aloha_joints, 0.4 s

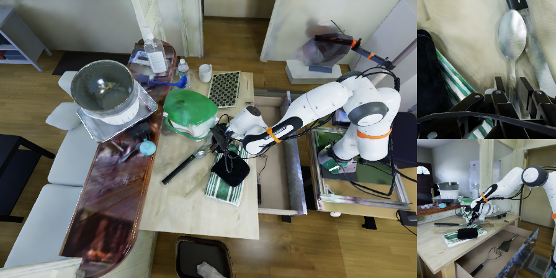R joints -2 26 9 -113 30 168 121, 730 76 23, 49 22 -84, 55 -83 10, 25. Camera 706 513 1014, 5 -45 -89, -99 -11 0
[-0.037, 0.449, 0.159, -1.969, 0.522, 2.928, 2.117, 0.28]

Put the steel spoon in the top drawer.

[-0.045, 0.472, 0.173, -1.950, 0.552, 2.956, 2.071, 0.28]
